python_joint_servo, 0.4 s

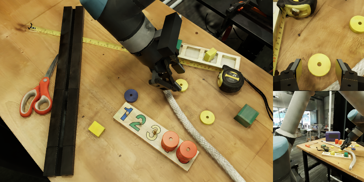R joints -205 -63 99 -92 -71 -155, 510 -6 39, -34 51 -79, 83 55 0, 46. Camera 780 149 538, -30 -35 -89, -75 67 -1
arm.servo_j([-3.583, -1.103, 1.722, -1.600, -1.246, -2.700])
arm.gripper.move(0.046)

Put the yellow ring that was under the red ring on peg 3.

arm.servo_j([-3.577, -1.100, 1.735, -1.616, -1.243, -2.697])
